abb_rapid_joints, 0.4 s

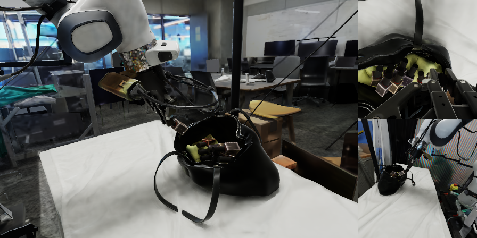R joints 11 -2 -11 -135 15 155 -20, 586 11 210, 36 11 -93, -12 99 7, 17. Camera 317 -473 397, 51 80 -32, 83 -55 -4
MoveAbsJ [11.3,-1.6,-11.0,-135.2,15.4,154.9,-19.7], vmax, fine, tool0;
g_MoveTo 17.2;

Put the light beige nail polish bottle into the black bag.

MoveAbsJ [8.7,9.8,-11.0,-124.7,28.2,158.7,-40.7], vmax, fine, tool0;
g_MoveTo 0.0;
